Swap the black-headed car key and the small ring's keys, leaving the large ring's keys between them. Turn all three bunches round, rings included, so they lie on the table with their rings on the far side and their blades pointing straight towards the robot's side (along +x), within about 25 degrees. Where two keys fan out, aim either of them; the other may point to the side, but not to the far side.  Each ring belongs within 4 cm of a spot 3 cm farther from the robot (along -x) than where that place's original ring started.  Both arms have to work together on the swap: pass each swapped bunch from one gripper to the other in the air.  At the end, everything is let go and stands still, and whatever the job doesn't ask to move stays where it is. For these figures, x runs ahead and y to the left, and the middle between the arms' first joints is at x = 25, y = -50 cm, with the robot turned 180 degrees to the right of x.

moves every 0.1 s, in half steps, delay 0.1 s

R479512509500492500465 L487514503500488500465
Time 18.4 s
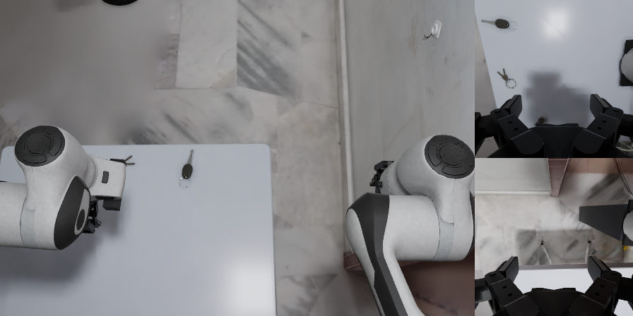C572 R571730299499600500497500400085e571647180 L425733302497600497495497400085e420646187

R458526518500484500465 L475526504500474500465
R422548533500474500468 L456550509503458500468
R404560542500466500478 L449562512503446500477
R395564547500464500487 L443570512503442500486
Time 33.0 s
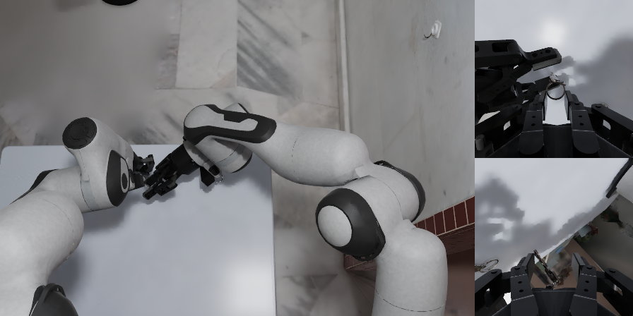C572 R439786324422541453512437424043e556686289 L435779332513599504405514473022e423641241

R501500502500500500463
R500500500500500500472
R500500500500500500482
R500500500500500500491
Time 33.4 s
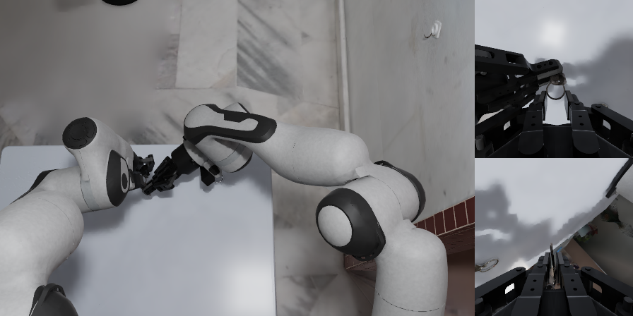C572 R439786324422541453513436424007e556686289 L435779332513599504405514473022e423641241

R500504503
hold
hold
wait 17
L500500500500500500514
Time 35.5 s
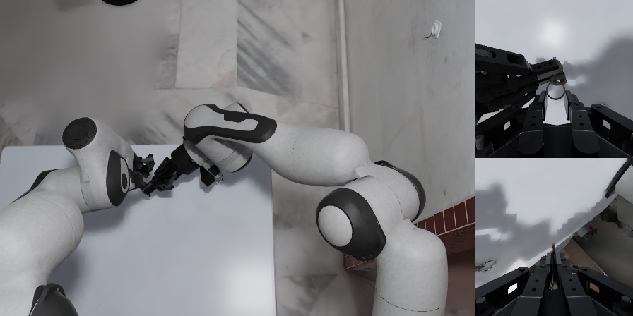C572 R439786323422541453513436424004e557686289 L435779332513599504405514473022e423641241

L500500500500500500514
L500500500500500500514
L497500502501498502508
R500494497 L494504502
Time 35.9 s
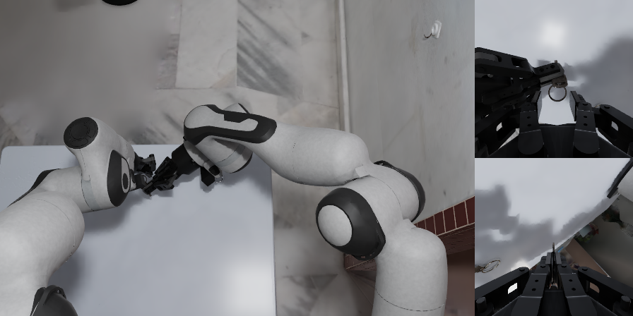C572 R439787324422542453512437424004e557687289 L436779331513599503405514473036e423641241

R500496500 L497504502
hold
hold
hold
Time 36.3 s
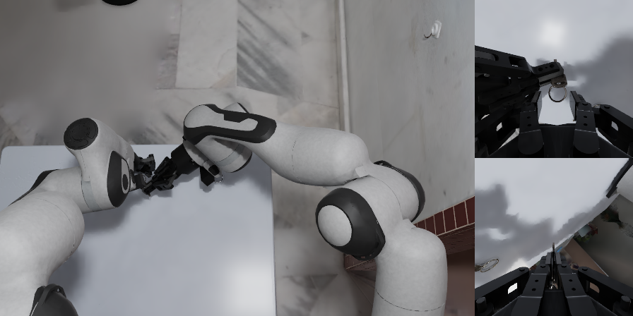C572 R439786324422541453512437424004e556687289 L435779332513599504405513473036e423641241

hold
hold
hold
hold
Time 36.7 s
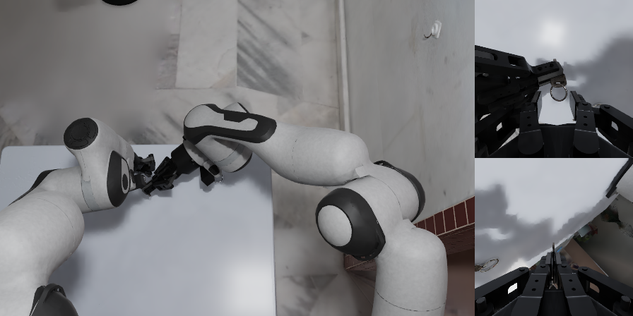C572 R439786324422541453512437424004e556687289 L435779332513599504405513473036e423641241

L492488503
L485478507
L473474511497490500514
L467478513496478501514
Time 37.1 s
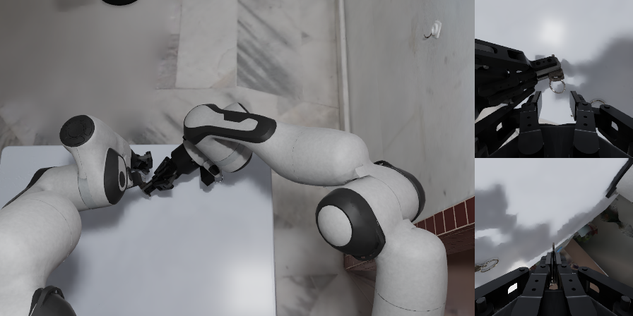C572 R439786324422541453512437424004e556686289 L433777333513599504405513471037e423641241

R509506508493506488497 L465502514494458502511
R521510517487512477497 L470520513491442502500
R535518531479522460497 L473534514490438503500
R540524538473532450497 L471530518492438503500
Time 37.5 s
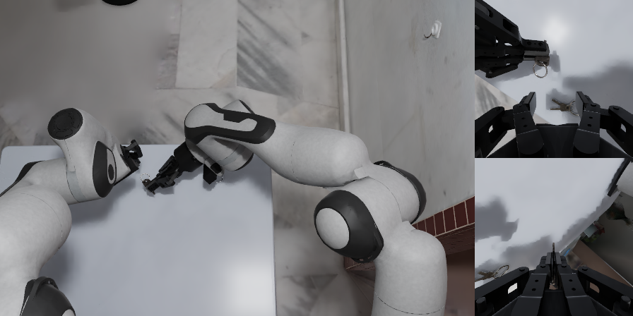C572 R442788327424547455498430429004e555684288 L426778336511599503422510439050e421641243

R544528540477536447497 L470526516494438505500
R542528538475538449497 L470526513494438505500
R545528538476542450497 L471528515494438505500
R545530541479544450497 L474528518495438504500
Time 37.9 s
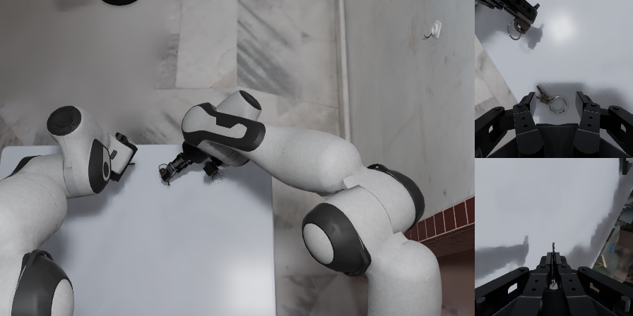C572 R452793335435566464453427451004e550679283 L419784338507600502459504409050e419644251

R542528541481546454497 L472528517495438504500
R541528539483548455497 L471528515497438505500
R529526521489534470497 L470528516497438505500
R516526498496518482497 L472528517497438505500
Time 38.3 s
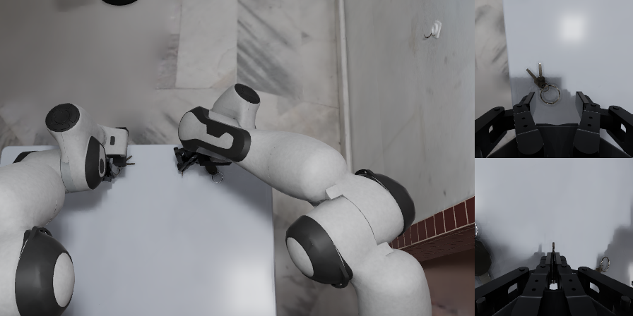C572 R461799344448581474420443483004e544676280 L413790342503600501506501400050e417647258

R504524476498508494497 L477522513497452505500
R501522472 L483514511498466504500
R498514468 L495504504501482502500
R497510470
